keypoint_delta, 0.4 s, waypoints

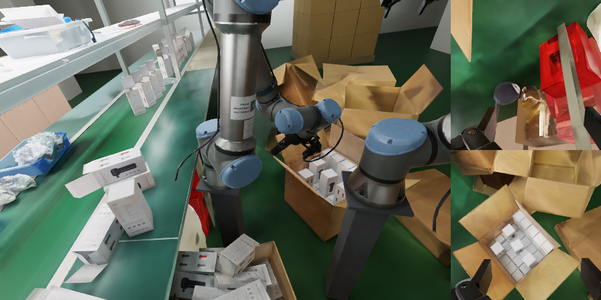R 555 138 825, 13 86 49, 96 1 -27, 88. L 149 571 756, -42 78 47, -72 4 -69, 87. Camera 1314, -8 59 81, 99 13 0

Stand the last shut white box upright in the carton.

L503443388533521527564501499
